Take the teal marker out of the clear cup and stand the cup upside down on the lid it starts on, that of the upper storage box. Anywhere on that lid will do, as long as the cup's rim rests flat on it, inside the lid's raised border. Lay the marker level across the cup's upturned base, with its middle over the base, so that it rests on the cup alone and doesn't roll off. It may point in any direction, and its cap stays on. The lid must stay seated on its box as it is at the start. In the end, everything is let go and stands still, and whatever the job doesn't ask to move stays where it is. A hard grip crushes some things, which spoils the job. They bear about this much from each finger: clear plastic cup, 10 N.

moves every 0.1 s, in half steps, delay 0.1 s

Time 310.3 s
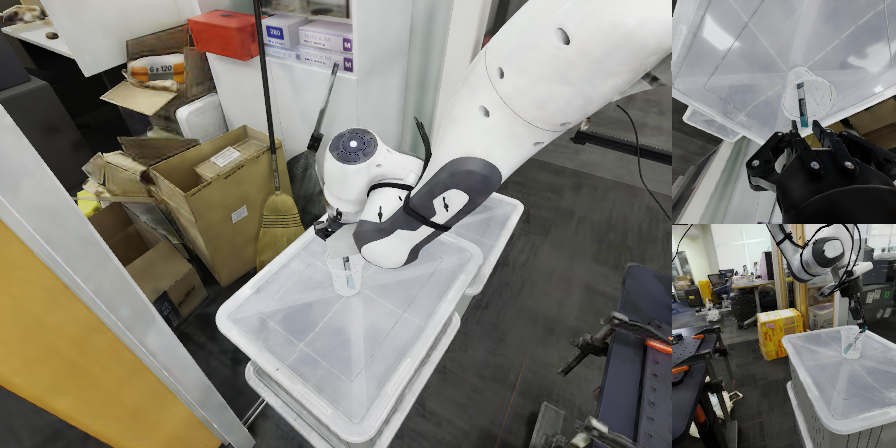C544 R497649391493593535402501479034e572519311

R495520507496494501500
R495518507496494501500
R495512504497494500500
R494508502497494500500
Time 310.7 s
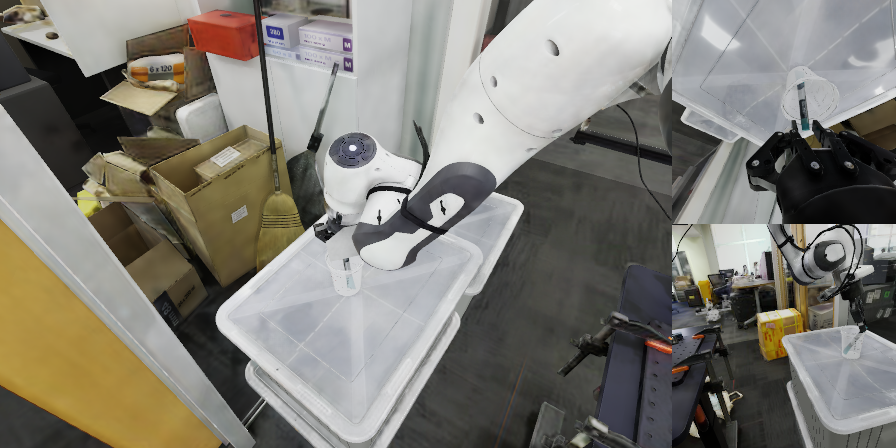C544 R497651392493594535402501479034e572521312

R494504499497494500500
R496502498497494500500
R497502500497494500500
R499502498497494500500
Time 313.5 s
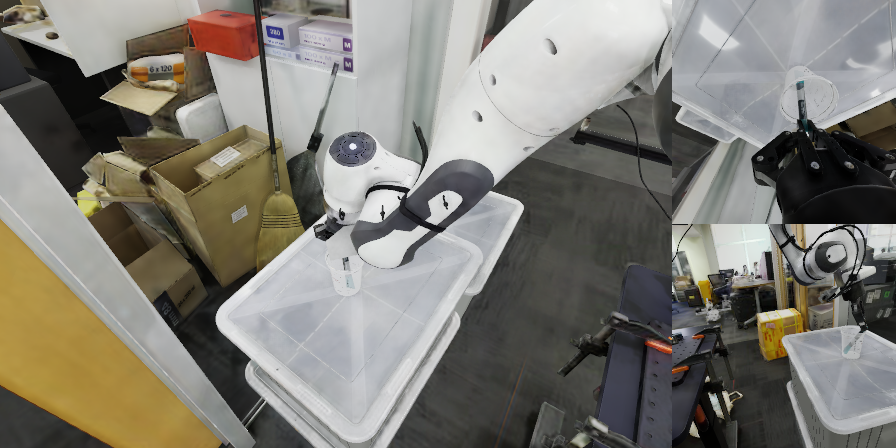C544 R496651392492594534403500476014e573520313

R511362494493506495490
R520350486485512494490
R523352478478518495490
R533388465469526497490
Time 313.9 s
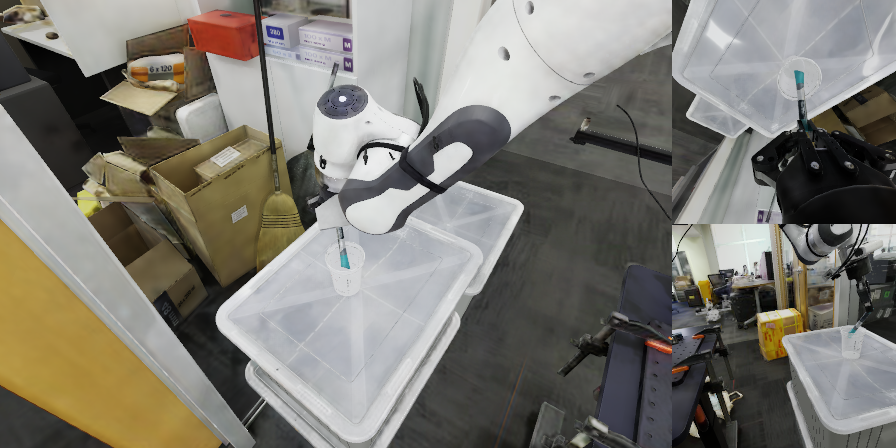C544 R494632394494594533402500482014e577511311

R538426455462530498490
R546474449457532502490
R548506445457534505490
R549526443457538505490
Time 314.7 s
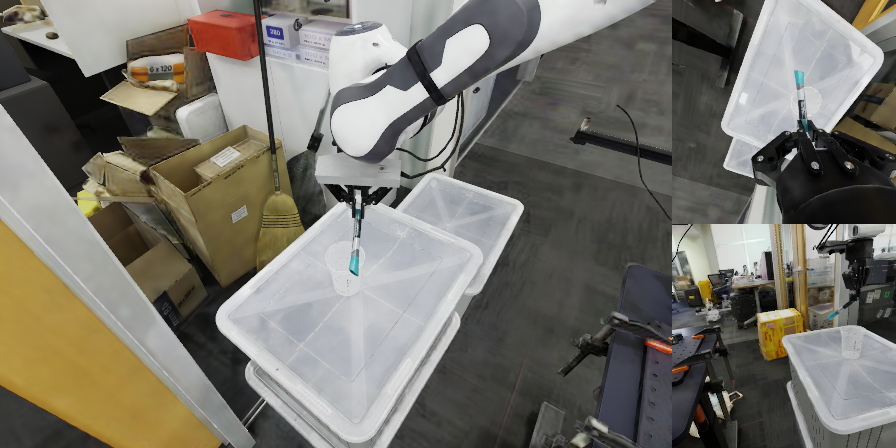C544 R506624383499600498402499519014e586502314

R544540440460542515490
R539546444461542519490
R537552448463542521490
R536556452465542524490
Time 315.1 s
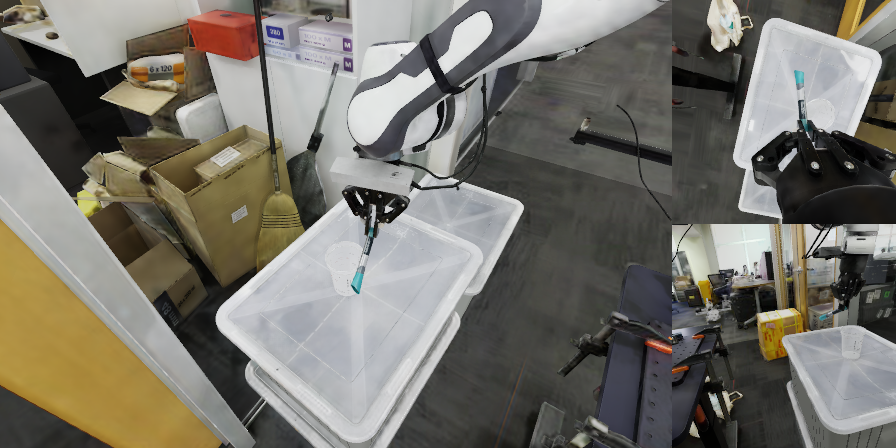C544 R513631376491597480408499540014e589501319

R532560458466542525490
R532564460469540526490
R530568464469540526490
R528578469472540526490
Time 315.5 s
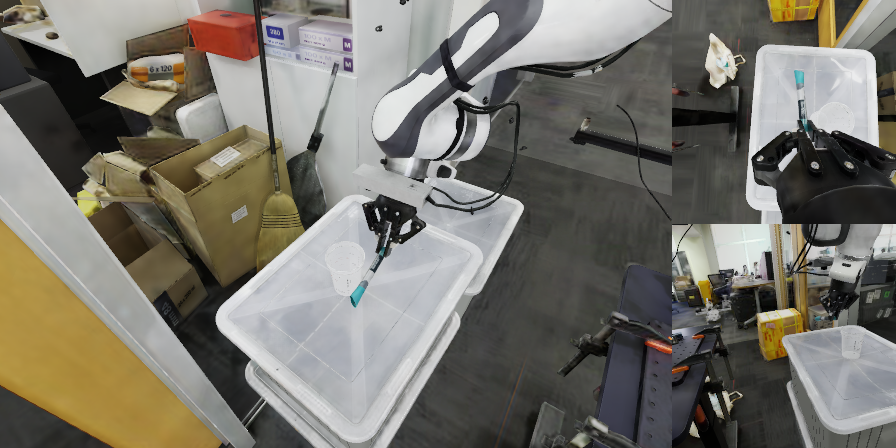C544 R518639369475591466419500559014e594502324

R525586471474540525490
R521594478479534522490
R514600483483528520490
R507596489488522517490
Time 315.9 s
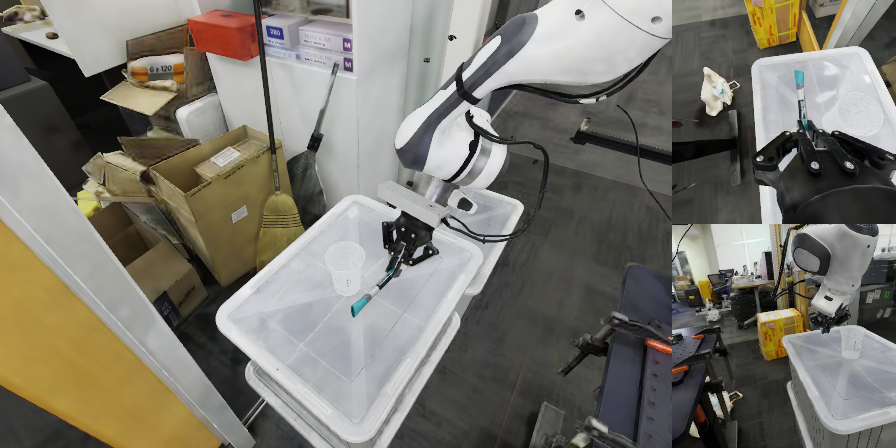C544 R523651365459582460432501573014e598507332

R501596494492520515490
R496590501494518515490
R491580505496516514490
R489566512497512513490
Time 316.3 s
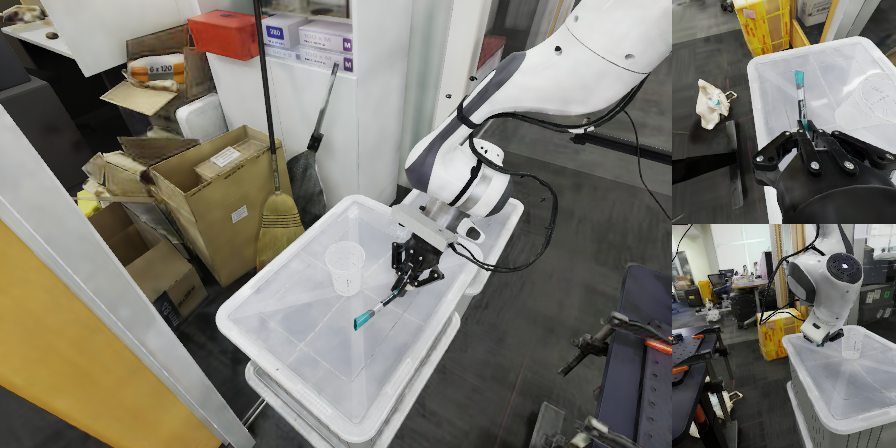C544 R525663361451577459439503579014e599516339

R489558515499510511490
R487550516501510510490
R487544516502508509490
R487540513502508506490
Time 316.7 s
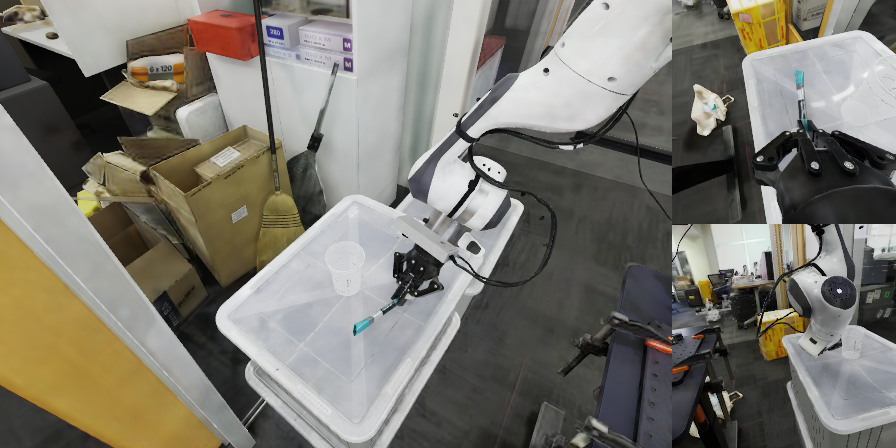C544 R525670361447574459441503581014e600522342

R489532512502506506490
R489530512504506505490
R490530513504506505490
R493532514504504505490
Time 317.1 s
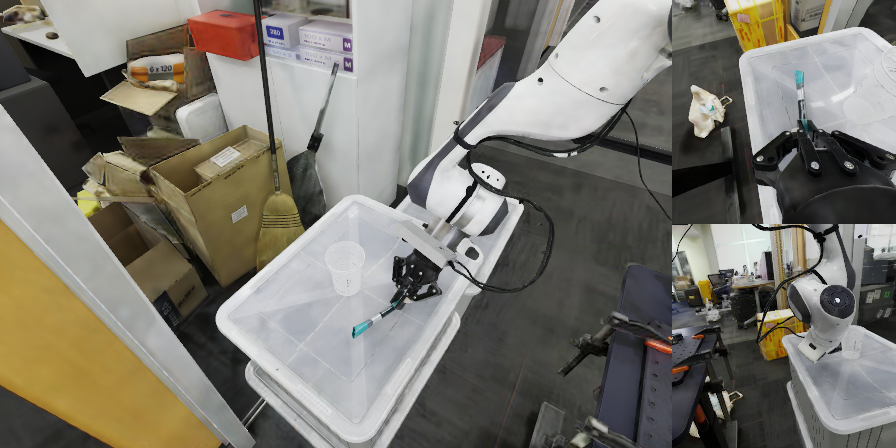C544 R525674361446574459442503582014e600525343

R493532514504504505490
R493528514504504505490
R495524512504504505490
R495518512504504505490
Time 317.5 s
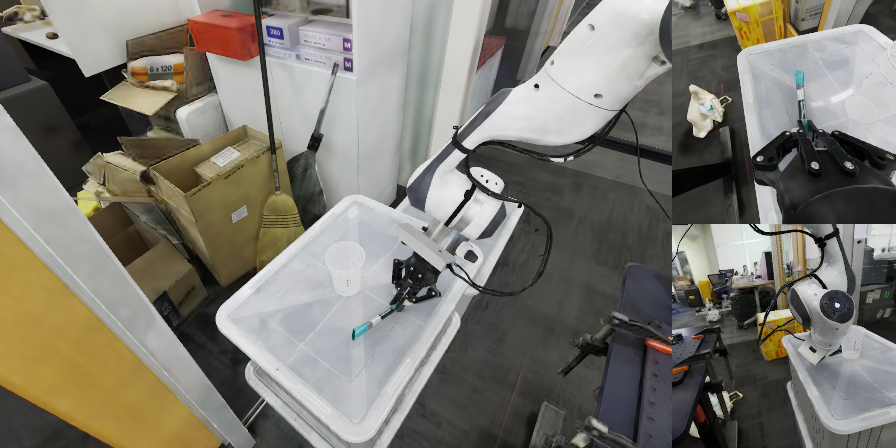C544 R525676361446574459442503582014e600527344

R495516512504504505490
R493514511504504505490
R493514511503506503490
R495512509
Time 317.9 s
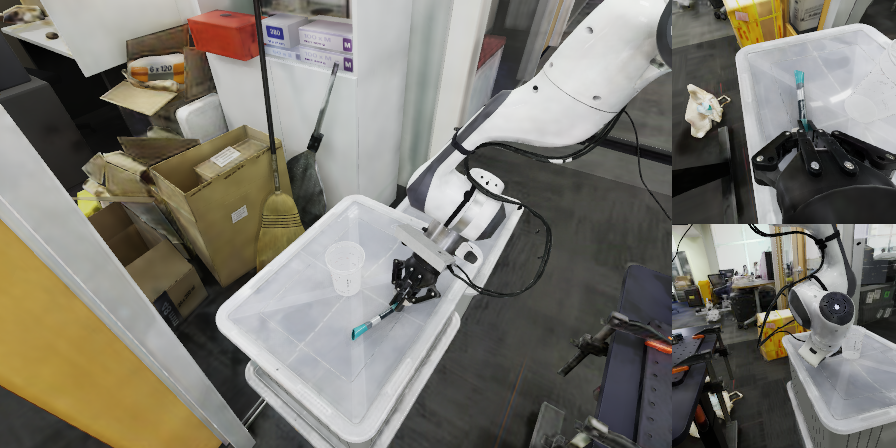C544 R525677362445573460443502582014e600528344

R497510505
R498504504
hold
hold
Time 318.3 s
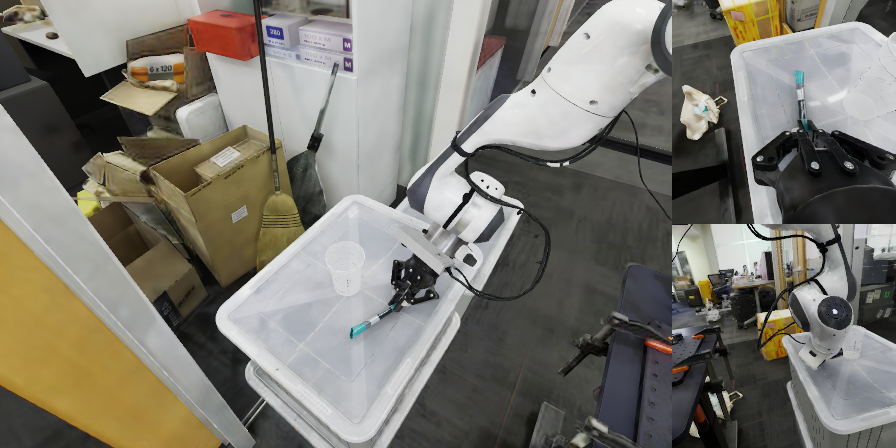C544 R524678363444573462444501583014e600530345

hold
hold
hold
hold
R502498499500498500540
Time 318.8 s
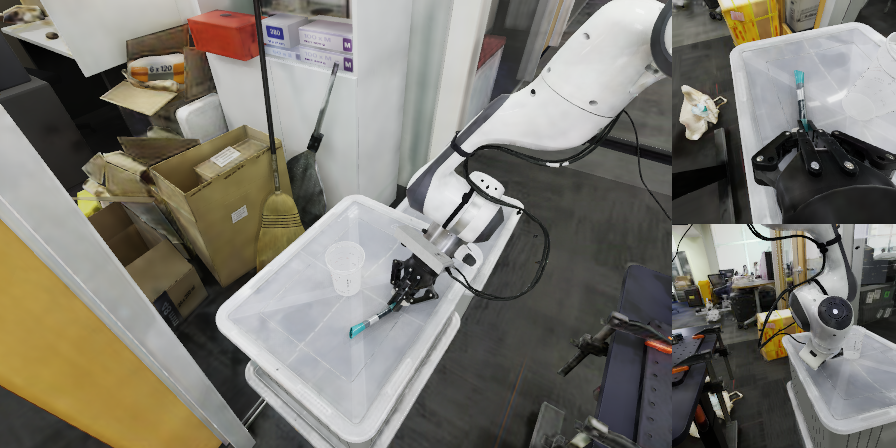C544 R524678363443573462444500583014e600530345

R502498499500498500540
R502498499500498500540
R502498499500498500540
R502498499500498500540
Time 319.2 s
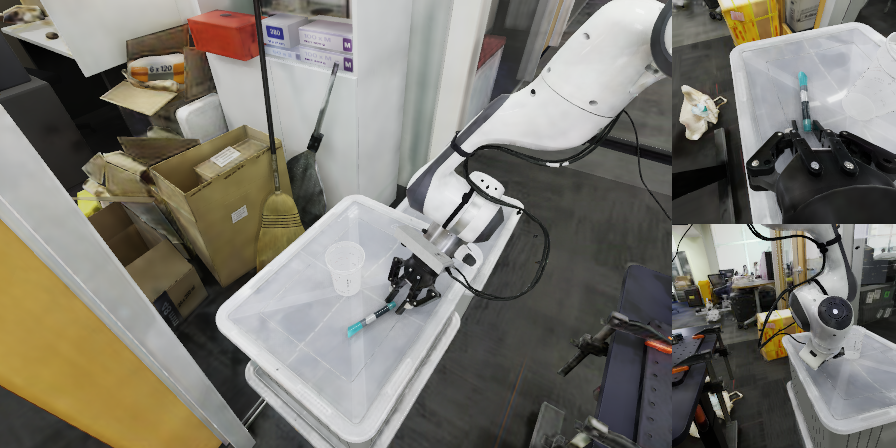C544 R524678363443573462444500583039e600530345

R502498499500498500540
R502498499500500500536
R502498499500500500527
R502498499500500500518
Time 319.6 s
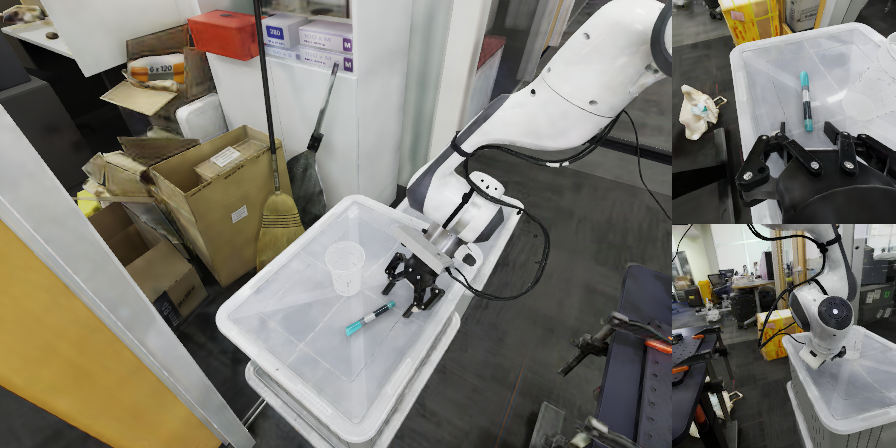C544 R524678363443573462444500583076e600530345

R502498499500500500509
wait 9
R508480504
R513462510498502501500
R512450521496510508500
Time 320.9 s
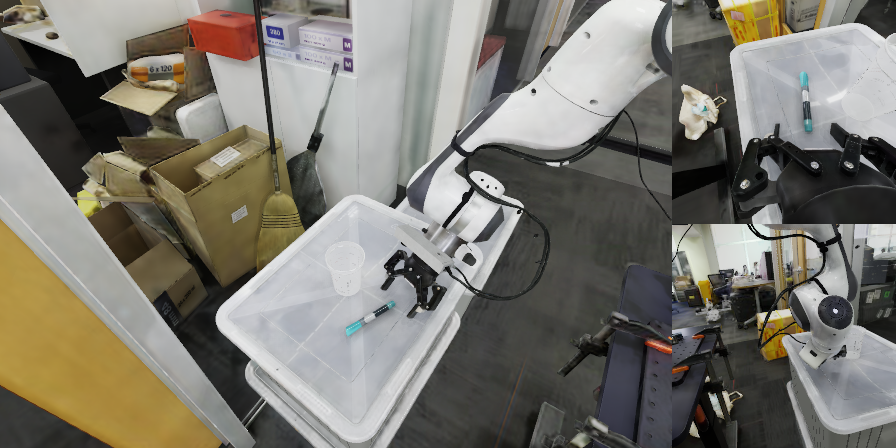C544 R524677363443573462444500583089e600529345

R510444528493516514500
R501448536489526522500
R493454542486532527500
R486462546486536533500
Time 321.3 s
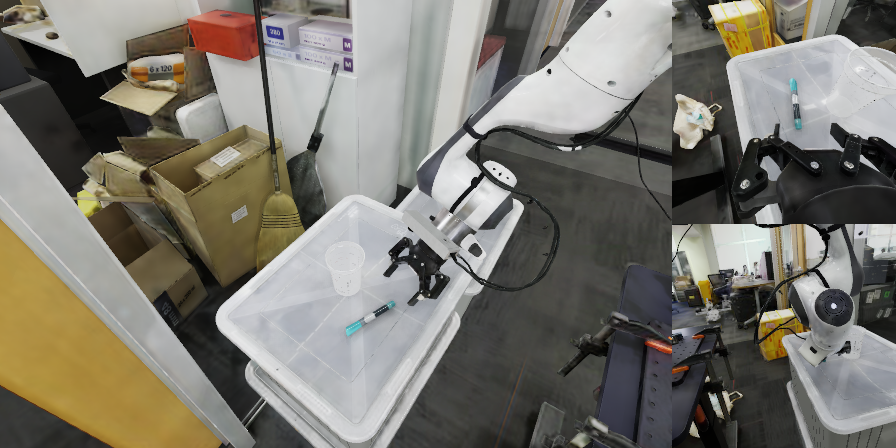C544 R525670368436569466452499588089e605525346

R480466548484540534500
R470476551486538533500
R464486551487536531500
R467498538491526523500
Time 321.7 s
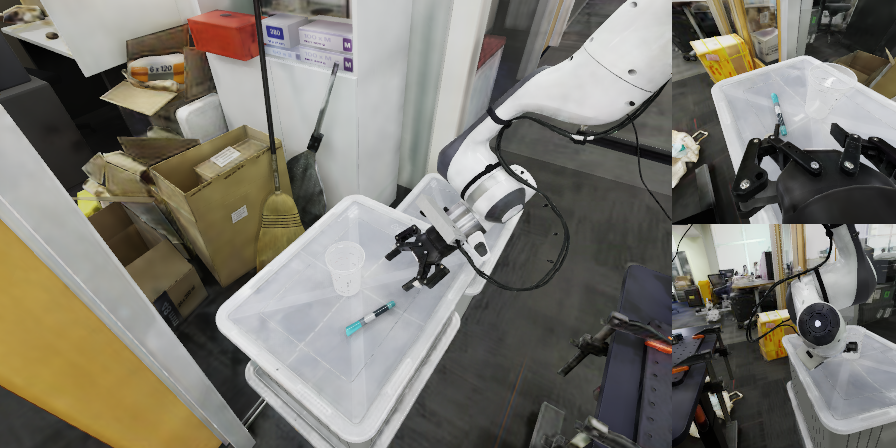C544 R523664376421556476470499595089e613526350

R460510536494518518500
R457516536496512511500
R454520536498508510500
R457520533498506507500
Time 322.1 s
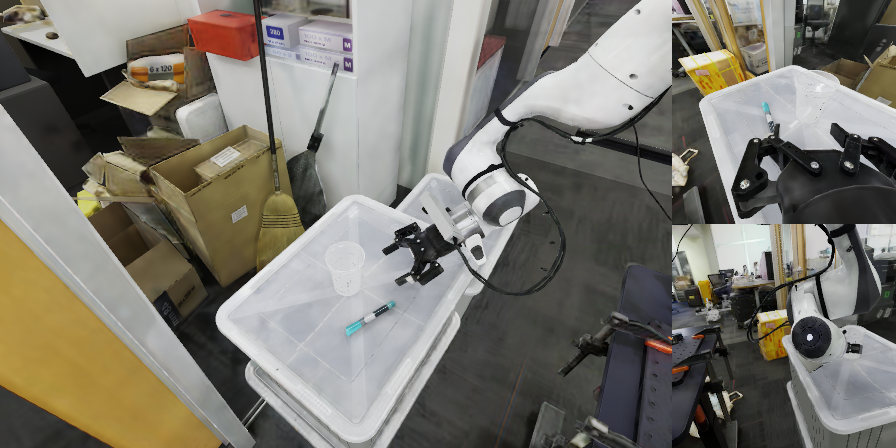C544 R520663379415549481478499598089e617529352

R462522529497506505500
R465522527497506505500
R466522525495506504500
R466522525495506504500
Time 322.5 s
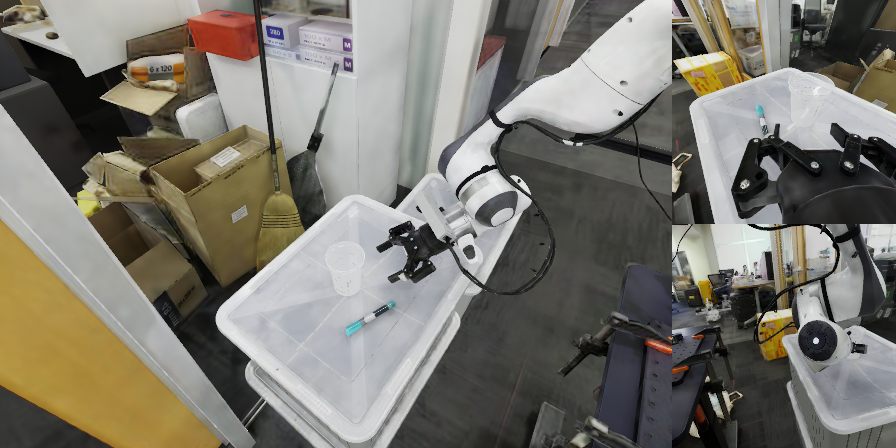C544 R517664382414548483479498598089e616532353

R468520524494506505500
R473518520493506504500
R478518518494506502500
R483516514494506502500
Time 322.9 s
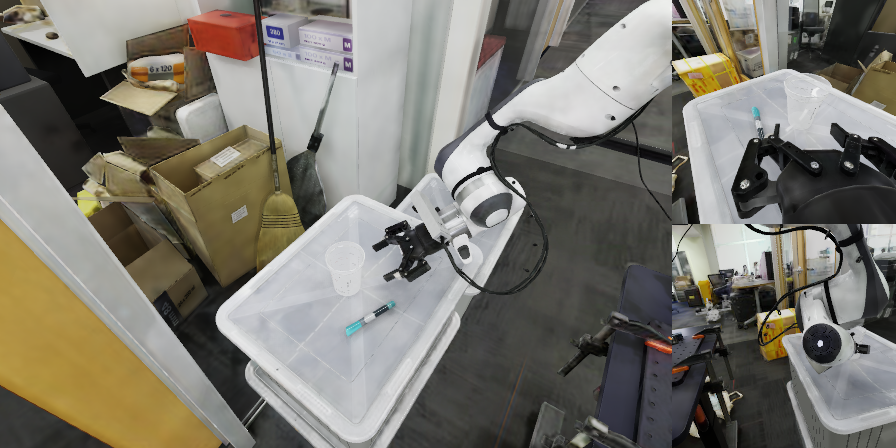C544 R514664383413547483480498598089e615534353

R485516513494506502500
R483514511496504501500
R485514510496504501500
R486514509
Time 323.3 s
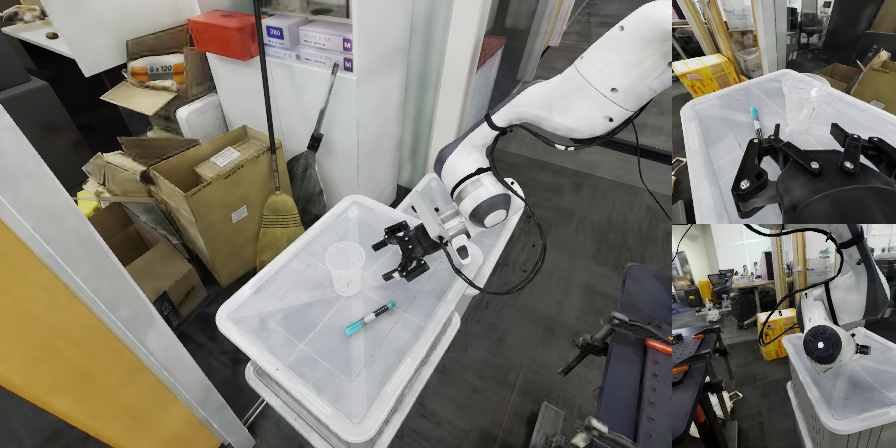C544 R514665384413546484481498598089e615535353

R489512506
R495508504
R500502503
hold
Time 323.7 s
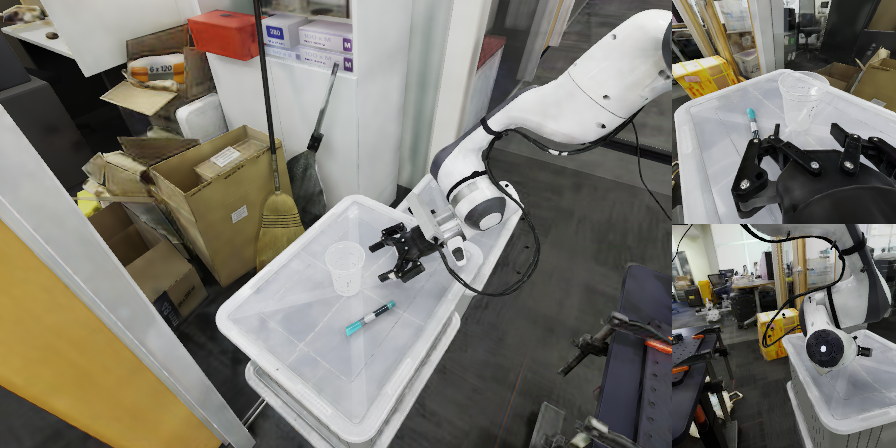C544 R512667385412546484482500598089e614538353

R503496500
R503496500
R503496497
R503496497
R503496497
R503496497
R503498497
R503498497
R482506494
R460516489
R442526486
R433534488
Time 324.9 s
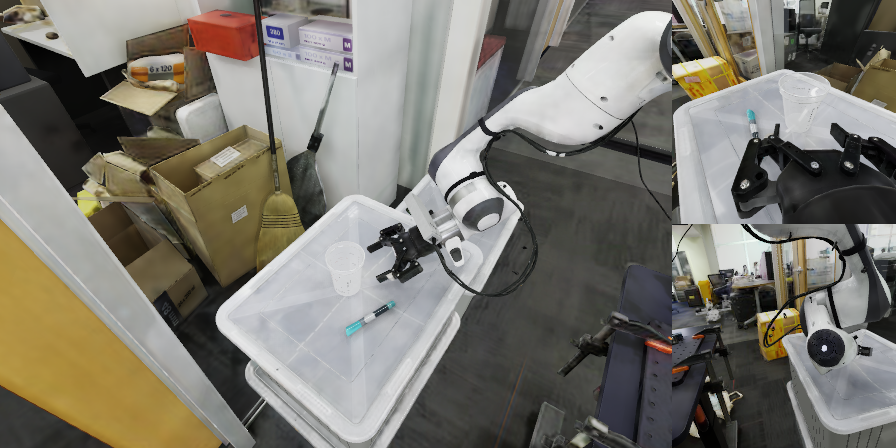C544 R510666384412545484482500598089e612539353

R441538495
R452542501
R461540509
R468538511
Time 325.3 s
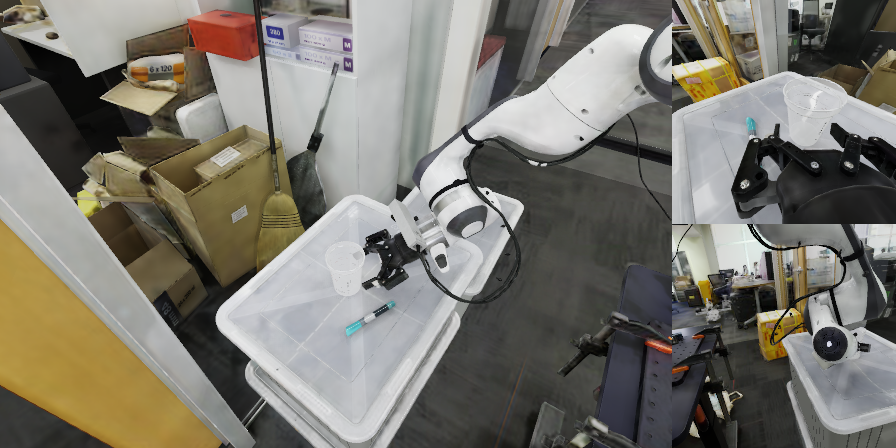C544 R502669381412545482480500598089e607542351

R471534511
R478530511
R479528509
R479528509
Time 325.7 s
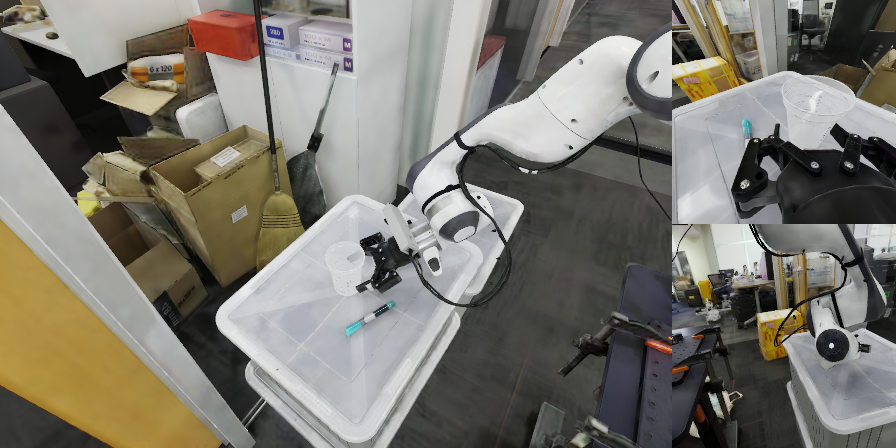C544 R498671381412545482480500598089e605545350

R479528509
R478528508
R481528508
R484526508
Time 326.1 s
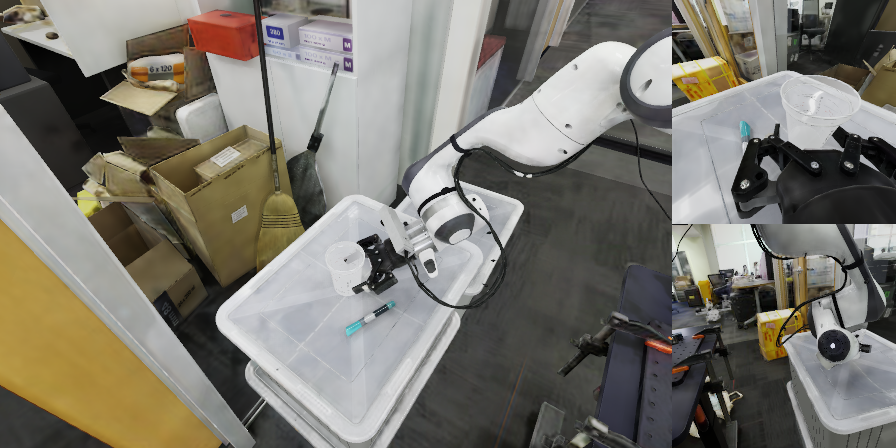C544 R496672380412545482480500598089e603547350

R489524509
R493520511
R495520509
R495518509
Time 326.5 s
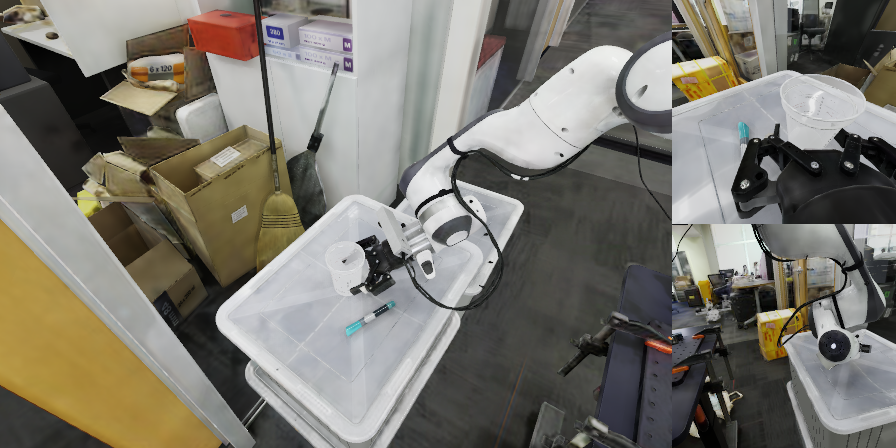C544 R495672380412545482480500598089e603548350

R495518509
R495516507
R495512504
R497506503
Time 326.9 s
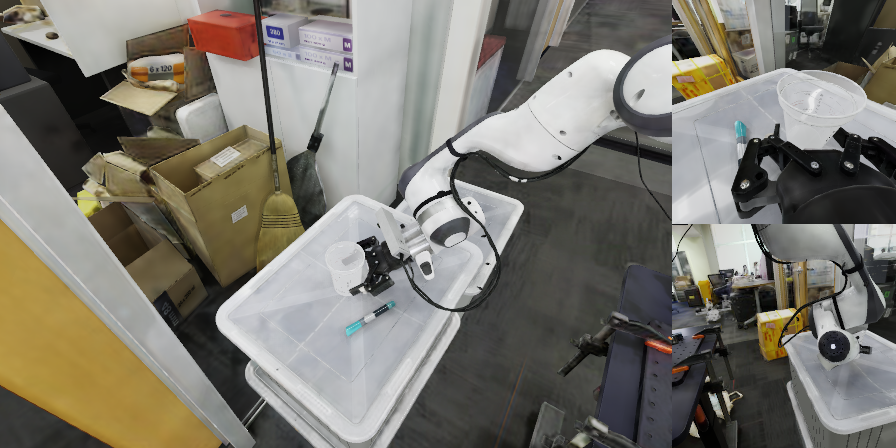C544 R495674381413546484482500598089e603549350

hold
hold
hold
hold
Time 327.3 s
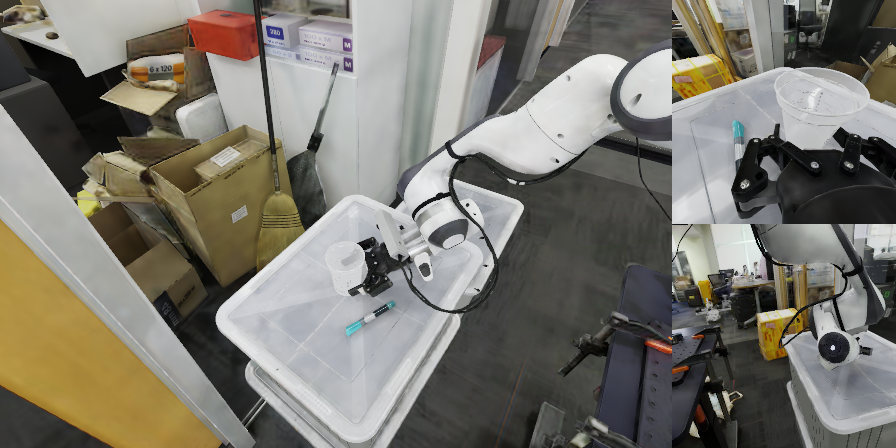C544 R494675382412546484482500598089e602551349

hold
hold
R502498499500498500484
R502498499500498500484
R502498499500498500486
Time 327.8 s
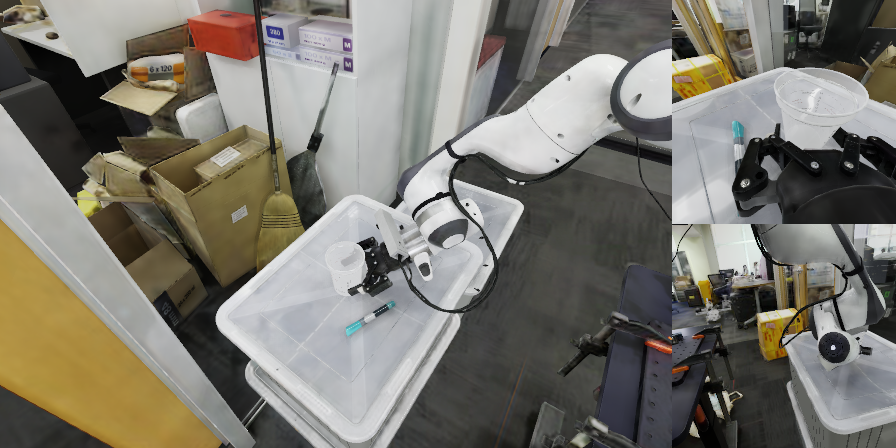C544 R494675382412546484482500598082e602551349

hold
hold
hold
hold
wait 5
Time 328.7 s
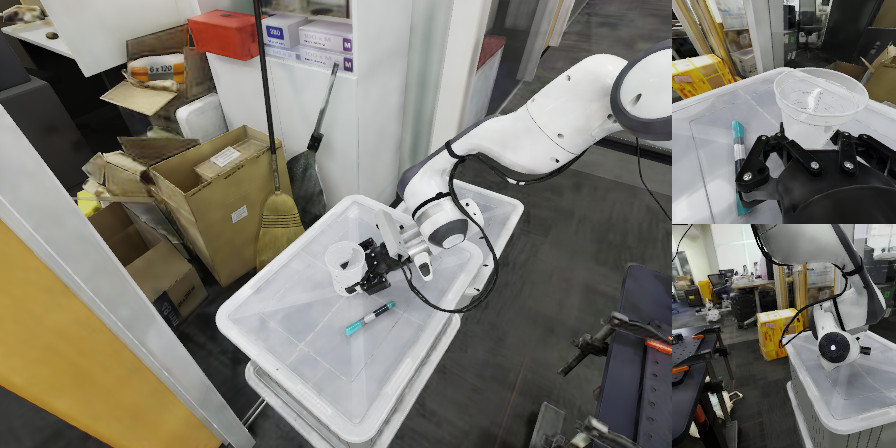C544 R494675382412546484482500598073e602551349

hold
hold
hold
R504484499499498490500
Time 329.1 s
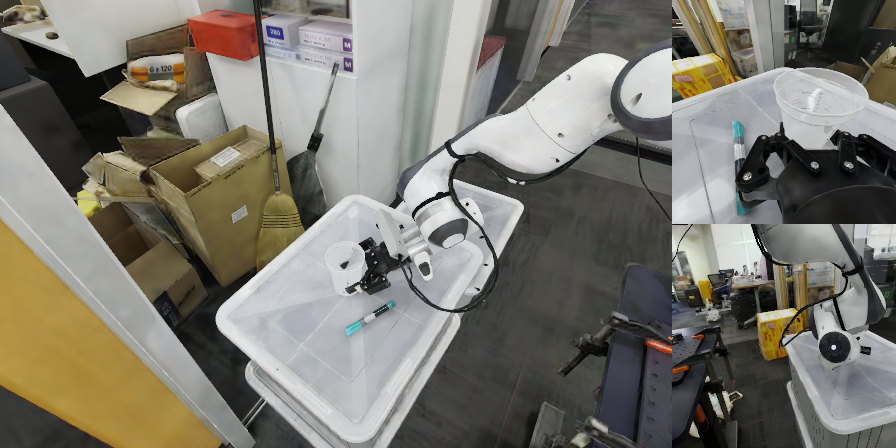C544 R494675382413546484482499598073e602550349

R507468499502498480500
R510462497508492470500
R516462492511486460500
R525470487516480453500
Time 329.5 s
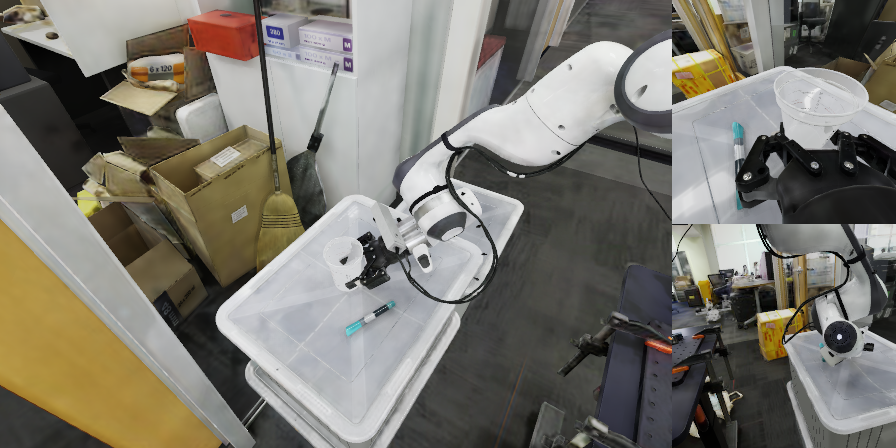C544 R494672383416552483480500598073e600546348

R531478484516476450500
R535484486517474449500
R539490488517474449500
R541492490519474451500
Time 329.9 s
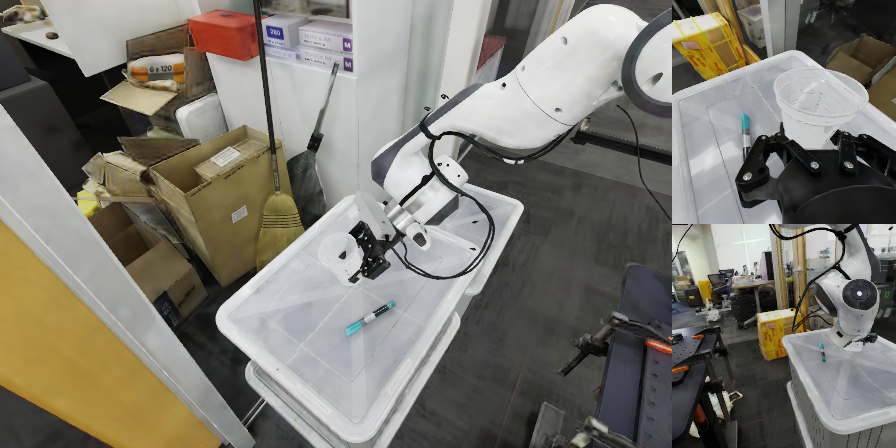C544 R496668383433571477466498594073e592535341

R539494491518474453500
R538498489520476455500
R537502488520476455500
R537508488523476455500
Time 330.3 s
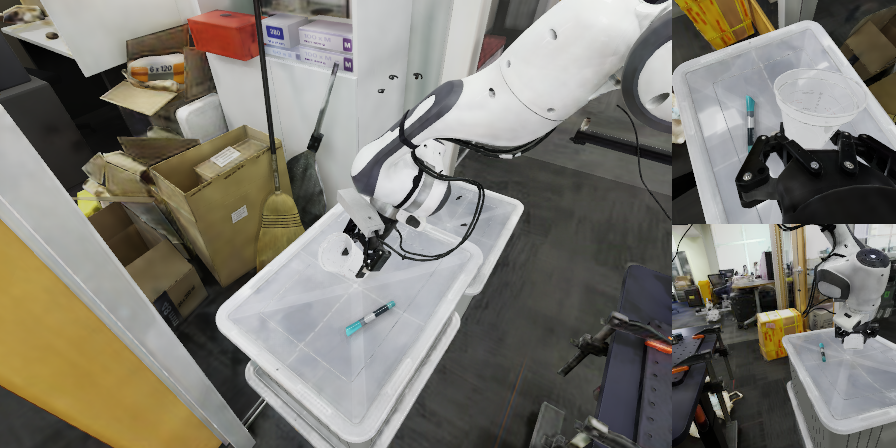C544 R500666384455587479454498589073e583530332

R534514487524476457500
R532518489525476458500
R529520489525476458500
R528524490524478460500
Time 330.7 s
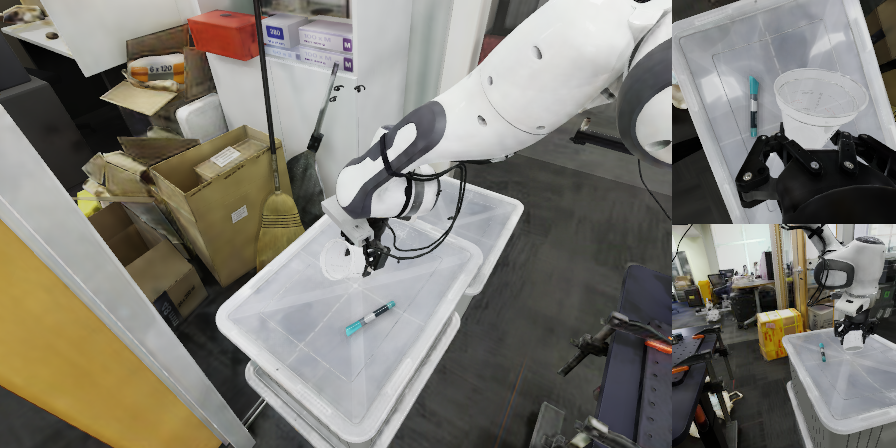C544 R504666384478597488444498583073e575528322

R524532491523480462500
R514544488517484470500
R504552486510486481500
R499552490505490488500
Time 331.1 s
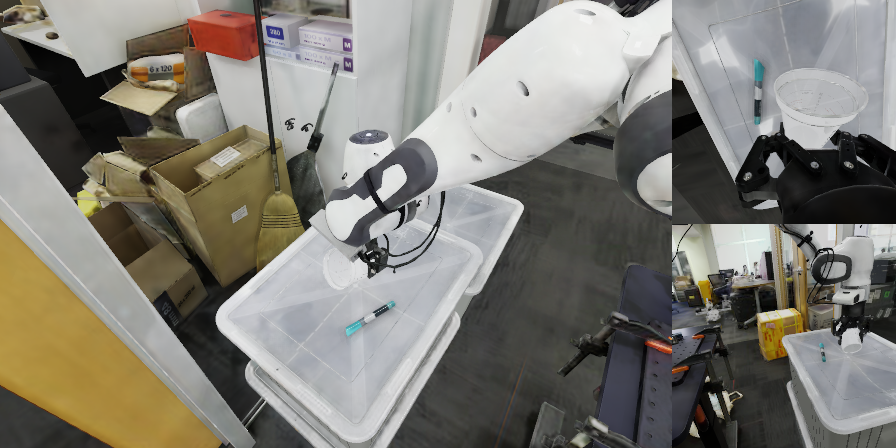C544 R506666383496600498437499578073e569529313

R496550493502492493500
R493546495499494496500
R492544494499494498500
R488542492497494500500
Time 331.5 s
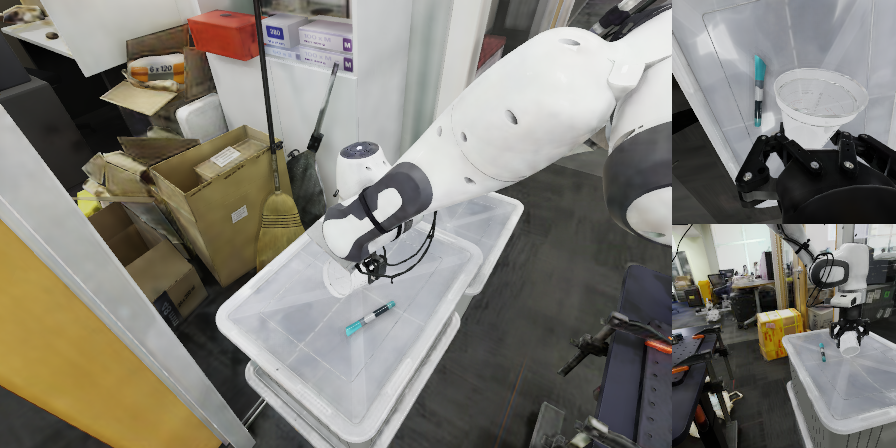C544 R506670382500600501436500577073e567532311

R488544489
R488542489
R490538488
R491532489
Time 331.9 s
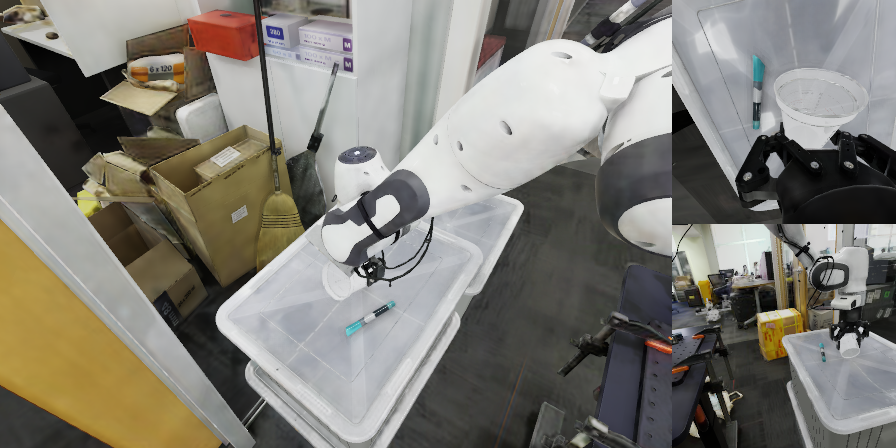C544 R506672382500600501435500576073e567534311

R492528491
R492526491
R492526491
R495526491
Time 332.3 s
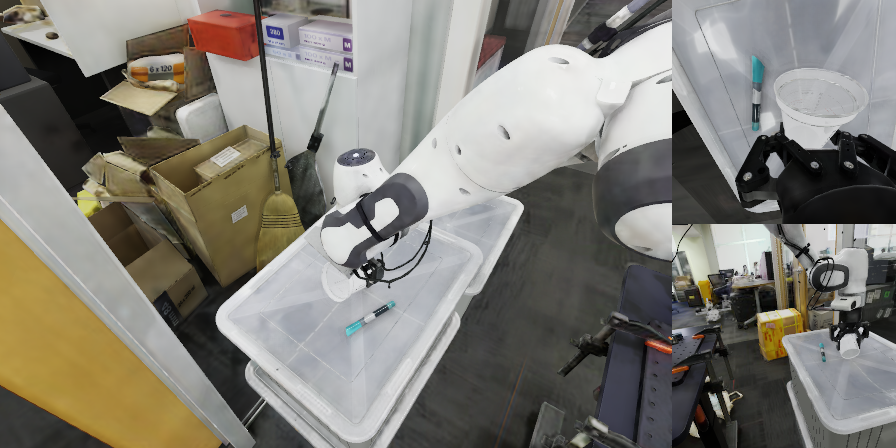C544 R505673381501600501435500576073e567536311

R496520493
R496512495
R500506500
R504504502
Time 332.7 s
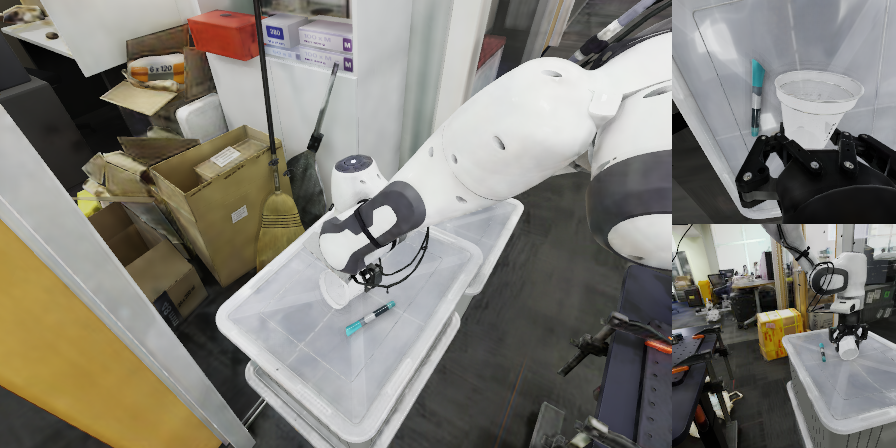C544 R504676380500600500435500576073e566538311

R504500502
R503500500
hold
R499496496
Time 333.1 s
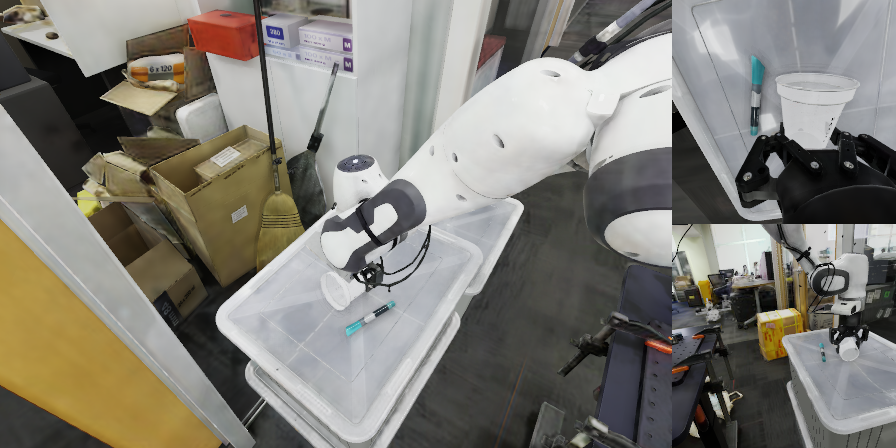C544 R505676381500600499434501575073e567538312

R497496497
R499496498
R499496498
R499496498
R495496494494500508500
R490498491486500517500
R487498487478502526500
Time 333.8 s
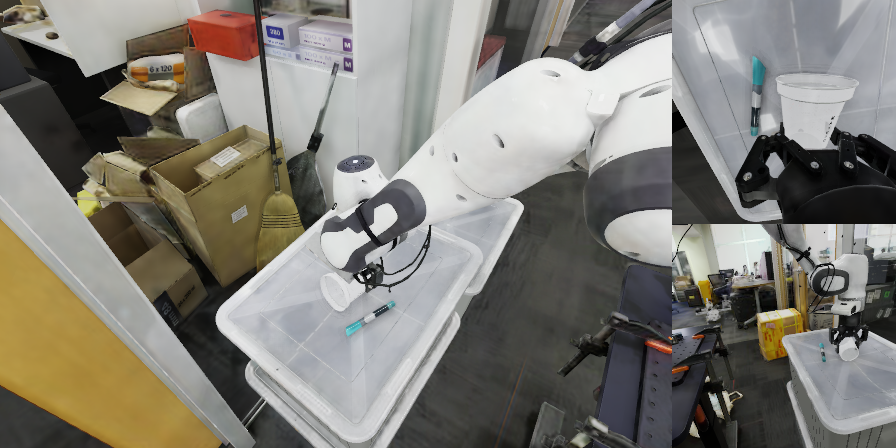C544 R504677380499600498433501575073e567538313

R484494490474502532500
R484492493473504533500
R482490491474504535500
R481492487474504535500
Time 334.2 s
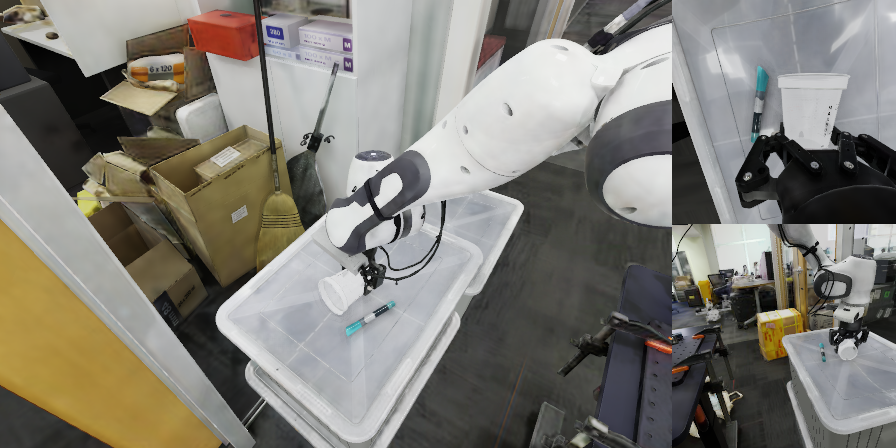C544 R502677378487598486433502574073e572537321

R482492484474502535500
R480494483474502532500
R480494483473502530500
R480496483473504530500
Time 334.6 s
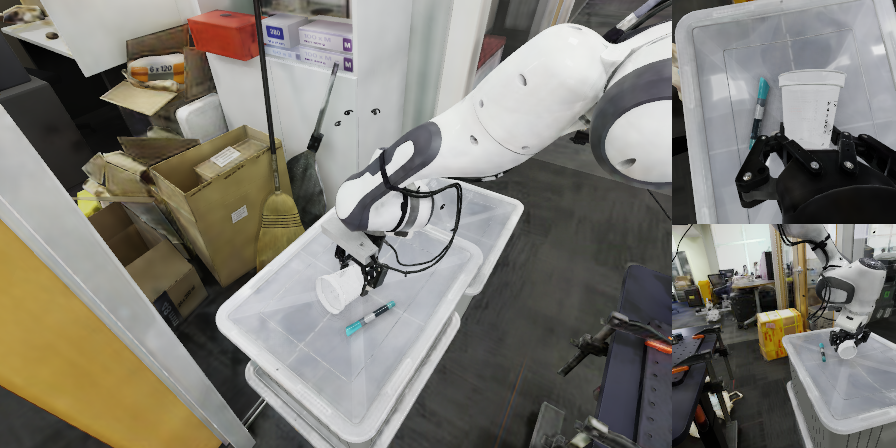C544 R500676376471592473433501574073e578538329

R480502485472504531500
R481508487473504533500
R481510487473504533500
R480512488474504532500
